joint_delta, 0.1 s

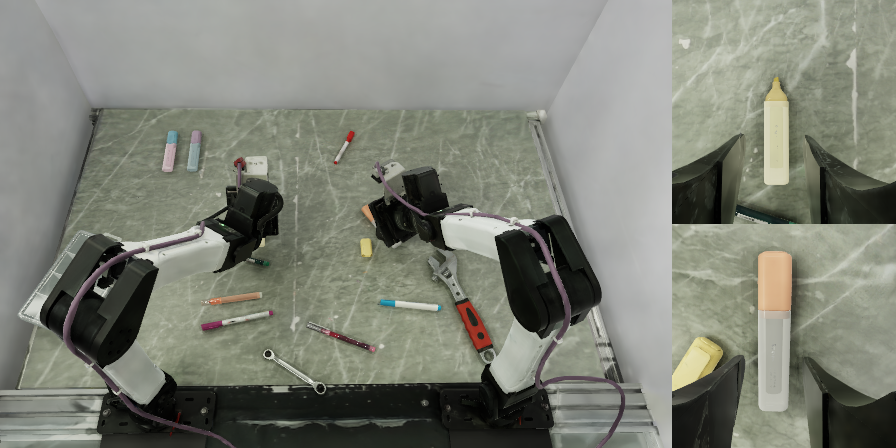R joints 22 101 52 0 -10 -10, 375 -132 30, 55 40 -73, 58 -82 -1, 44. L joints -32 94 48 5 -27 -21, 380 147 71, 81 3 -58, 3 -100 0, 43. Camera -180 15 950, 52 -3 -85, -2 -100 3

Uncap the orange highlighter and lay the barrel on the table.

R503511490531508511499 L500500500500500500501
